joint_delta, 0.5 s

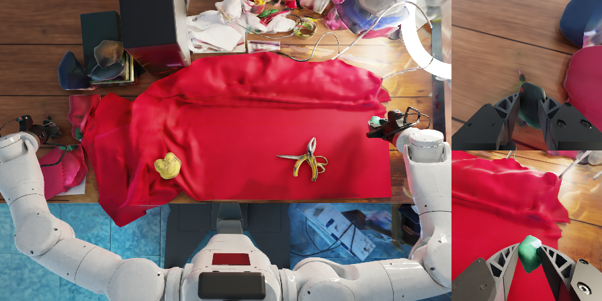R joints 8 -7 -36 -74 72 31 27, 436 -521 69, 43 12 -89, 26 -96 0, 30. L joints 30 -20 -2 -36 -84 36 -23, 423 692 29, 41 13 -90, 30 -96 0, 28. Camera 302 5 1123, 3 1 -100, 1 -100 -1

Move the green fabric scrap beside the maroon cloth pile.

R500500500500500500500470 L506490498508492498508498
